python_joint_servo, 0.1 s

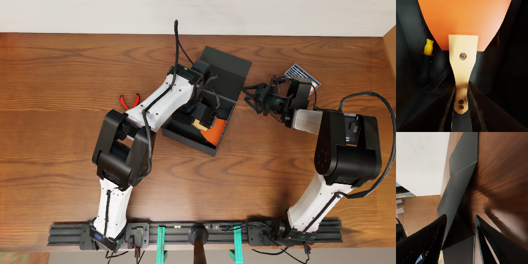R joints -8 120 57 19 -53 49, 463 -179 49, 53 73 -43, -17 -40 -90, 46. L joints -30 128 102 -65 2 83, 374 33 44, -2 -1 -100, -91 41 1, 19. Camera 64 27 790, 33 -4 -94, -2 -100 3
right.servo_j([-0.136, 2.092, 1.001, 0.338, -0.920, 0.857])
right.gripper.move(0.046)
left.servo_j([-0.528, 2.230, 1.782, -1.138, 0.035, 1.454])
left.gripper.move(0.019)

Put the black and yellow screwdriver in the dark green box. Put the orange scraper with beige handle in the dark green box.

right.servo_j([-0.154, 2.091, 1.007, 0.325, -0.950, 0.856])
right.gripper.move(0.047)
left.servo_j([-0.505, 2.237, 1.761, -1.106, 0.100, 1.496])
left.gripper.move(0.000)
